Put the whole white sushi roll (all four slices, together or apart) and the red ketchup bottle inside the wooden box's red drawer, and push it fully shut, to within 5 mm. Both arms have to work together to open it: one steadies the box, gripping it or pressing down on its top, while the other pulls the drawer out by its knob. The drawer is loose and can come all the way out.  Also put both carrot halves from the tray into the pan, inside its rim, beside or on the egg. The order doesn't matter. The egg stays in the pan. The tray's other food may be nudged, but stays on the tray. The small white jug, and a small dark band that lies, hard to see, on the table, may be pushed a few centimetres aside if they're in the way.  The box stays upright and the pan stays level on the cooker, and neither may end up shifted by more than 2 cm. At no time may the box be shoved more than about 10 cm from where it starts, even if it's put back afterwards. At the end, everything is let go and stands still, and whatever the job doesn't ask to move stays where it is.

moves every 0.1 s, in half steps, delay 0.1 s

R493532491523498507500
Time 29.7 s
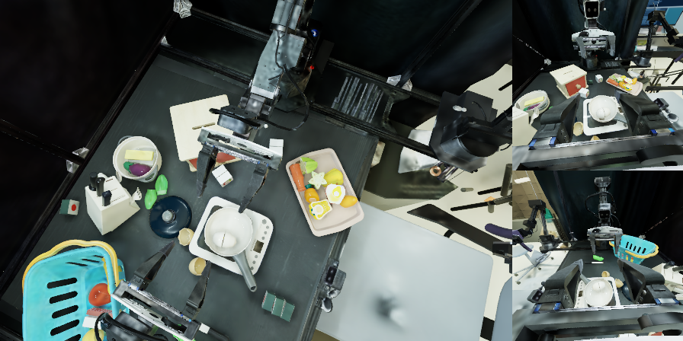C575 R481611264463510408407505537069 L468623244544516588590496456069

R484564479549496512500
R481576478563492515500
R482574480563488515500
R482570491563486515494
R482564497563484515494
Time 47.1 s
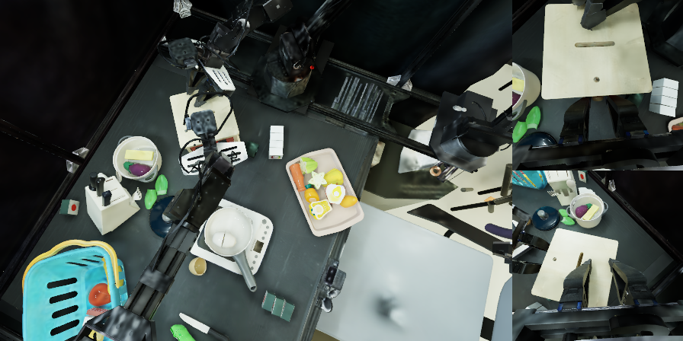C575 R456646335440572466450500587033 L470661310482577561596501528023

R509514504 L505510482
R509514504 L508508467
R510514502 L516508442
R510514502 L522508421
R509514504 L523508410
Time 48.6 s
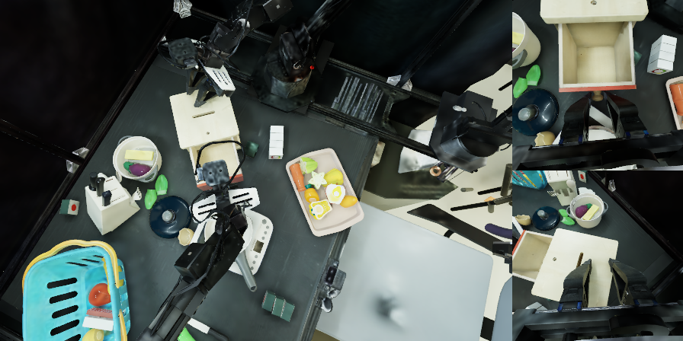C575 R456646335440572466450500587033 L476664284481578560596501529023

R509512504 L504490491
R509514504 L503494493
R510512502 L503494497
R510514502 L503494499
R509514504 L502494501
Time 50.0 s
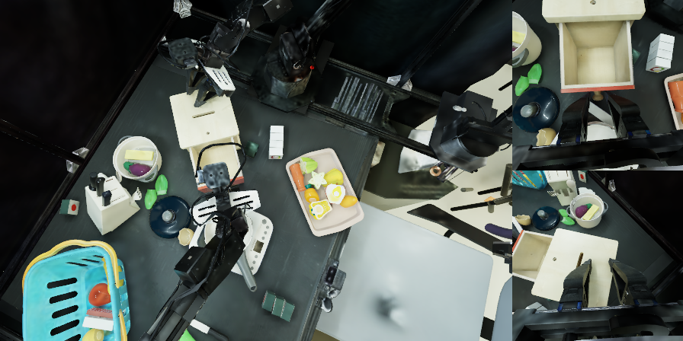C575 R456646335440572466450500587033 L477662282481577561596501528033

R510514502 L496510499
R530484494509490493500 L499472468
R551454485516480487500 L501434434
R584460470528462483505 L486416407502514501500
R595468459534452485506 L471418395504528500500
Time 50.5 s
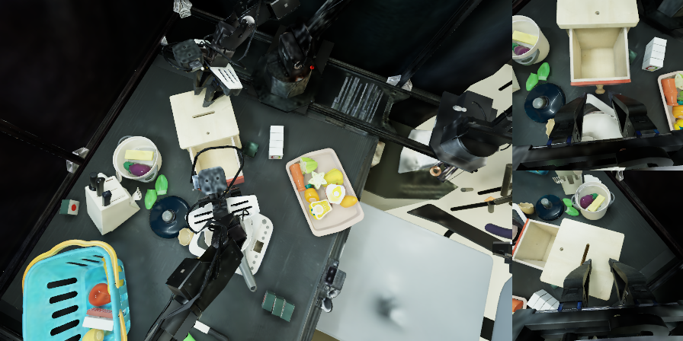C575 R464644334448579467444499583034 L476654276482577561596501528042

R606480452536444484508 L449434393504536501500
R608482451537442482505 L437442395504538501500
R608490453537444482507 L431446395504536501500
R605498454537446482505 L426450397504534501500
R601518455536446479507 L428454396502534501500
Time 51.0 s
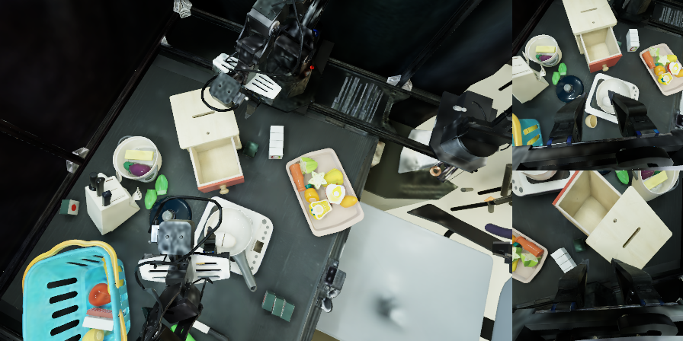C575 R489644325476594476415491552045 L466636253500573568600500499042

R599532454534446479500 L430456396503532499500
R584540459531452482505 L439464406501528498500
R574540464525456484500 L448472418499522497500
R553528469518468487500 L465488440494516498500
R538518474512478492500 L473500458493510497500
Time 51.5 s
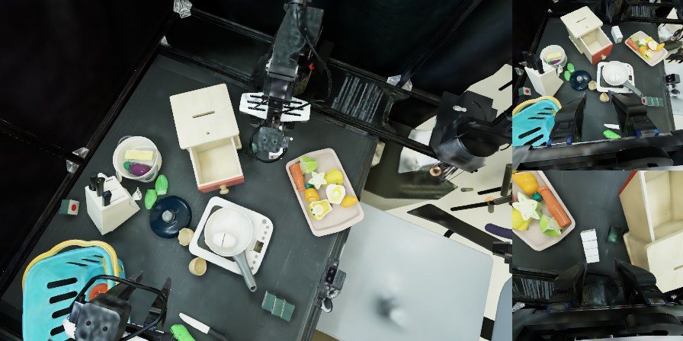C575 R509654318497600499401498512052 L451621231518568571596502473042

R519504479504488495500 L487512478493506497500
R508494484499494497500 L497520492492500499500
R501490485 L502526501491500501500
R501488487 L503526503491500501500
R500490489 L503526503491500501500
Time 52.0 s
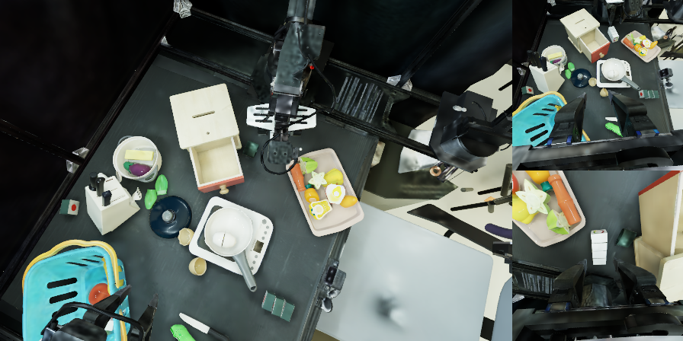C575 R512656317500600503400500508052 L450619228521567571596501471042

R501490487 L503526503491500501500
R500490489 L501522503493500502500
R500492494 L501512503
R501496498 L499506502
hold
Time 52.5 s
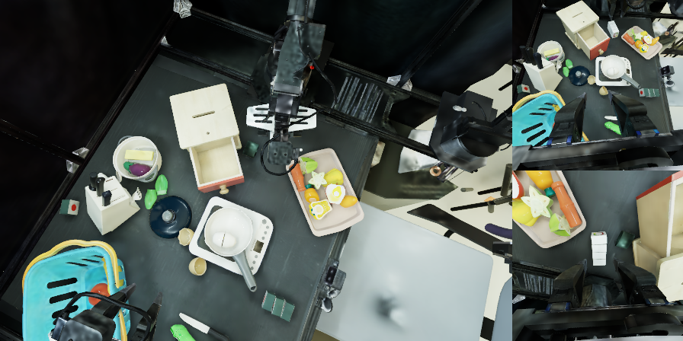C575 R512655315500600501400500508052 L450623228521570568596500471042

hold
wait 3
R499544502
R498586506
R499594513
R501574513
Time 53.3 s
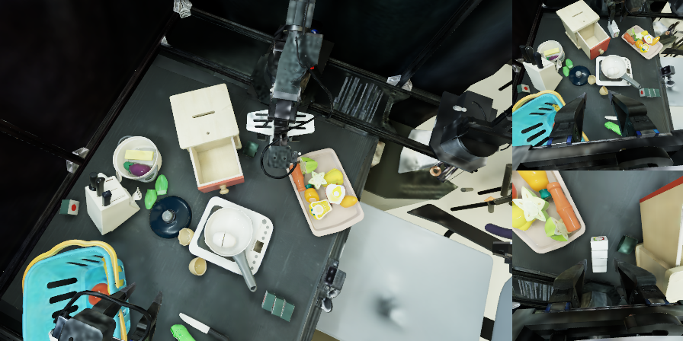C575 R511662314500600499400500507052 L450623228521570568596500471042

R501544513
R501524515
R501514515
R501510513
R501510515
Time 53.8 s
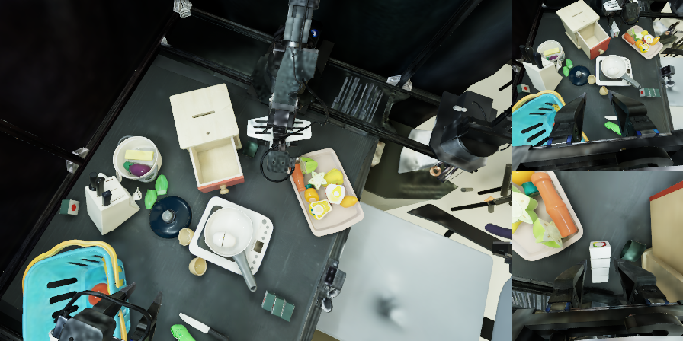C575 R511668314500600498400500507052 L450623228521570568596500471042

R501510515
R500506511
R500502506
hold
hold
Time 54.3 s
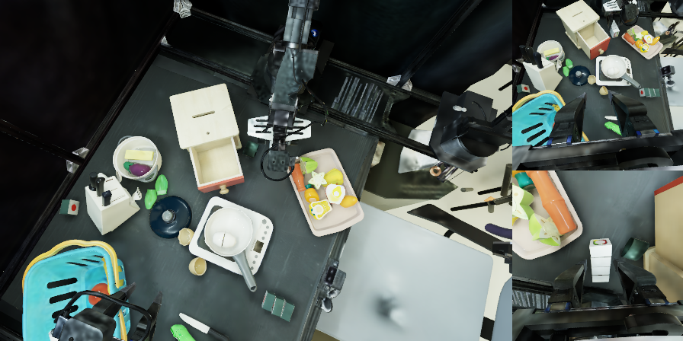C575 R512669315500600500400500507052 L450623228521570568596500471042

hold
hold
R498500499500500500468
R500502500500500500468
R500502500500500500480
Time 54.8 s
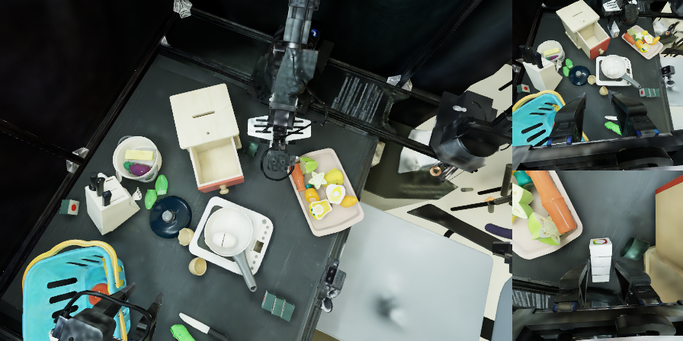C575 R512670316500600500400500507039 L450623228521570568596500471042

R500502500500500500485
R500502500500500500485
R501500498500500500485
R500466500
R500432500
R486400486497518501490
R471384474495536502490
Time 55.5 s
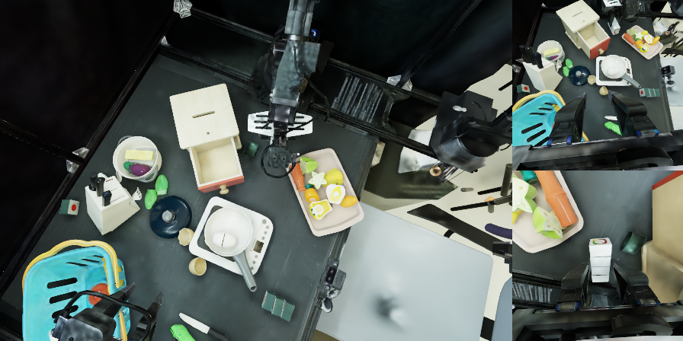C575 R512664317500600502400500508037 L450623228521570568596500471042

R456386468497556503490
R447390465498564506490
R438410459498568506490
R431426457499568504490
R418450452499568504490
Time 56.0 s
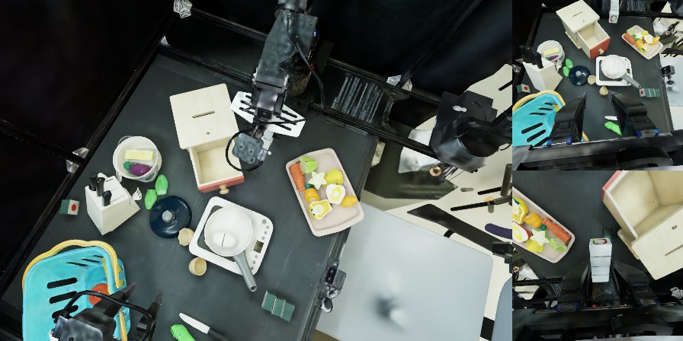C575 R503644312499600503413498550037 L450623228521570568596500471042

R408466448499570504490
R404482444500570506490
R400488443500568506490
R408490448498560506490
R417490454498554506490
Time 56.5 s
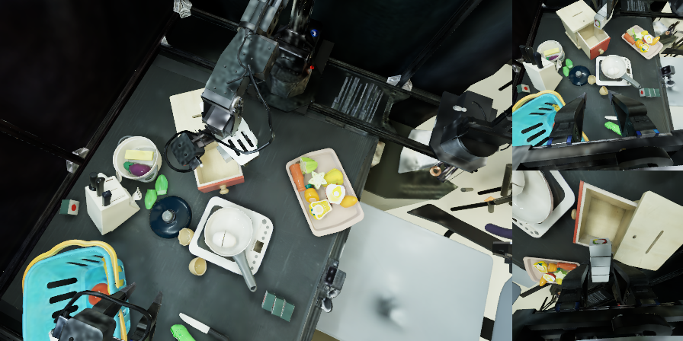C575 R484640301500600506451495587037 L450623228521570568596500471042

R436488465499540504490
R450486473499528504490
R470484482496516505490
R483482489496508505490
R488482491496502505490
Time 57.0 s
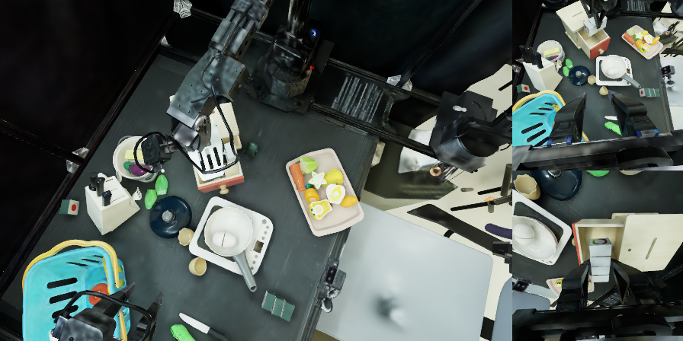C575 R474641296501600507473493596036 L450623228521570568596500471042

R490484492
R491484495
R491482495
R493486495
R496488499
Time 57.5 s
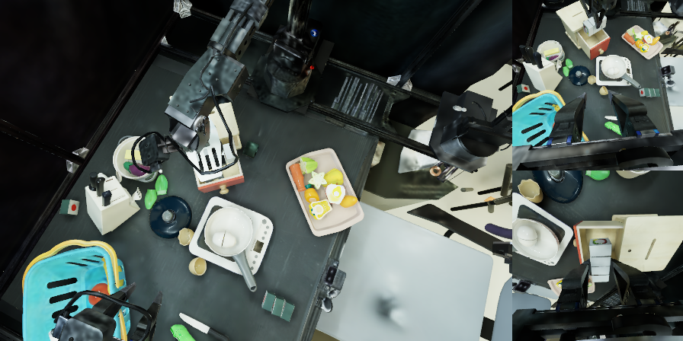C575 R473640296500600507474494596036 L450623228521570568596500471042

R496492499
R497494501
R498496499
hold
hold
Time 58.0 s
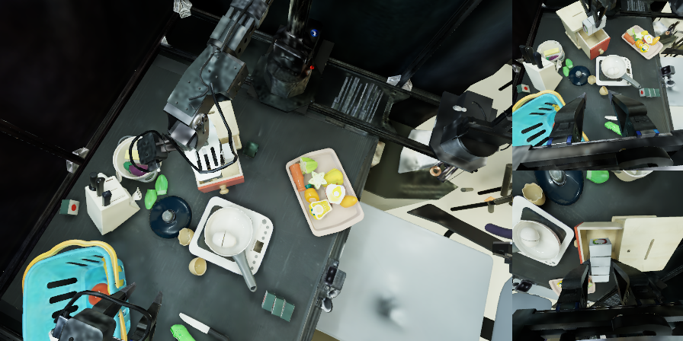C575 R473639295499600506474494596036 L450623228521570568596500471042

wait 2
R497526503
R493552506500502500490
R494586511
R499612513
R504606512
